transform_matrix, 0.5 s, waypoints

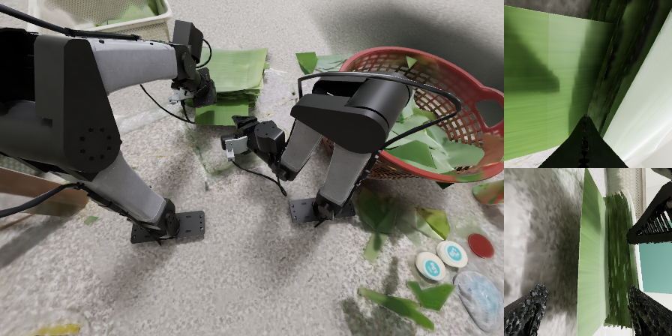R 297 12 66, 80 52 -29, 35 -2 93, 69. L 399 81 103, 43 -26 -86, 90 10 42, 0. Camera -64 24 561, 38 -9 -92, -12 -99 5
right matrix: -0.483 0.355 0.800 0.297 0.852 -0.021 0.524 0.012 0.203 0.935 -0.292 0.066; gripper: 0.069
left matrix: 0.024 0.902 0.432 0.399 0.959 0.101 -0.264 0.081 -0.281 0.421 -0.862 0.103; gripper: 0.000

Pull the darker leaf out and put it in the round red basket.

right matrix: -0.480 0.357 0.802 0.316 0.854 -0.020 0.520 0.020 0.201 0.934 -0.295 0.066; gripper: 0.068
left matrix: 0.027 0.903 0.429 0.403 0.958 0.099 -0.268 0.076 -0.284 0.418 -0.863 0.096
